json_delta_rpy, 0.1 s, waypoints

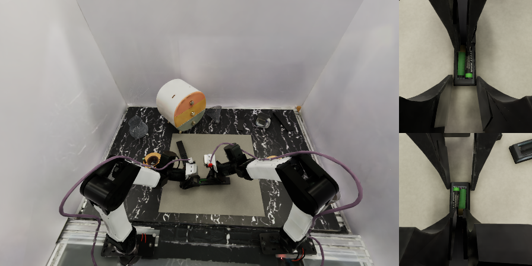R 263 -12 39, -2 86 -50, 100 2 -1, 10. L 259 37 22, 2 -91 -41, -100 -2 -1, 33. Camera -81 8 817, 62 2 -78, -1 -100 -3

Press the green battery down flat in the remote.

{"right": {"position": {"x": -0.6, "y": 7.6, "z": -9.8}, "rotation": {"roll": -0.7, "pitch": 0.8, "yaw": -0.4}, "grip": 0.07}, "left": {"position": {"x": -0.8, "y": -0.3, "z": 0.4}, "rotation": {"roll": -0.3, "pitch": -0.1, "yaw": -0.1}, "grip": 0.20}}
